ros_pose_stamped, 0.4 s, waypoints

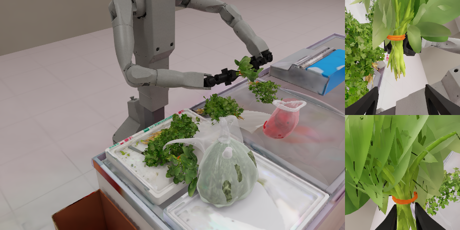R 569 219 237, 29 96 5, 55 -12 -82, 22. L 549 311 234, -11 -99 -7, -57 1 82, 55. Base. Camera 1540 -1217 1082, -61 56 -56, 68 74 0
right_pose: {position: {x: 0.5689, y: 0.2185, z: 0.2373}, orientation: {x: -0.680, y: -0.105, z: -0.313, w: 0.654}}
right_gripper: {position: 0.0223}
left_pose: {position: {x: 0.5489, y: 0.3113, z: 0.2339}, orientation: {x: 0.685, y: -0.253, z: 0.167, w: 0.663}}
left_gripper: {position: 0.0551}
base: {forward: 0.0000, left: 0.0000, turn_left: 0.000}

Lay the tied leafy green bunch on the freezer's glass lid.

right_pose: {position: {x: 0.5684, y: 0.2283, z: 0.2387}, orientation: {x: -0.677, y: -0.107, z: -0.314, w: 0.657}}
right_gripper: {position: 0.0188}
left_pose: {position: {x: 0.5458, y: 0.3109, z: 0.2287}, orientation: {x: 0.687, y: -0.251, z: 0.162, w: 0.663}}
left_gripper: {position: 0.0555}
